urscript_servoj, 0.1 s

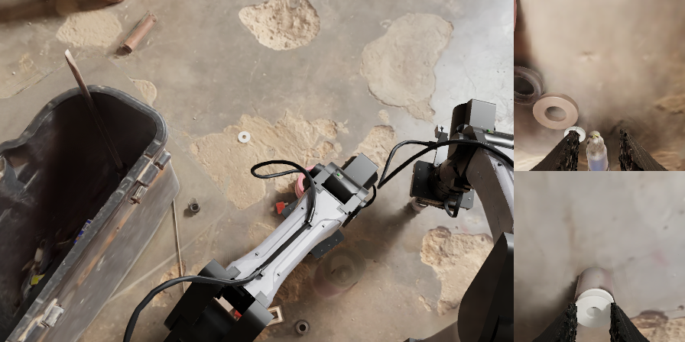R joints -25 104 68 -53 0 0, 286 -364 48, 0 0 -100, -43 -90 0, 23. L joints -54 142 119 -75 -2 11, 264 -124 16, -6 14 -99, -91 -41 0, 28. Camera 130 -11 877, 31 -6 -95, -20 -98 0
servoj([-0.4361, 1.8145, 1.1805, -0.9326, 0.0003, -0.0065]) # right
rq_move(191) # right
servoj([-0.9459, 2.4772, 2.0799, -1.3154, -0.0310, 0.1932]) # left
rq_move(178) # left

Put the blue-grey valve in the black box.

rq_move(219) # right
servoj([-0.9454, 2.4827, 2.0940, -1.3511, -0.0327, 0.1934]) # left
